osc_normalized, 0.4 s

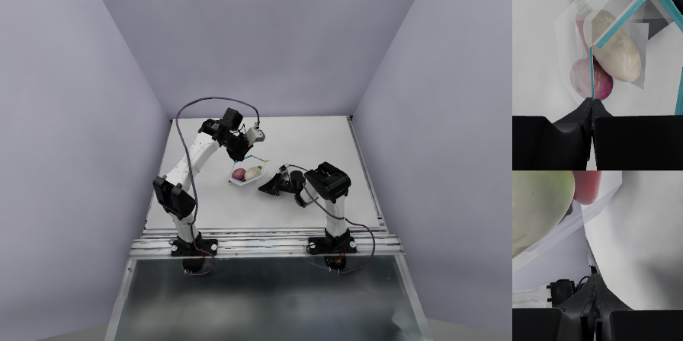R 270 1 47, 34 91 -23, -10 -21 -97, 0. L 329 83 228, 19 -44 -88, -91 -42 1, 1. Camera -152 13 951, 50 1 -87, -1 -100 -2

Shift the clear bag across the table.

[0.000, 0.000, 0.000, 0.000, 0.000, 0.000, 1.00, 0.000, 0.000, 0.000, 0.000, 0.000, 0.000, 1.00]
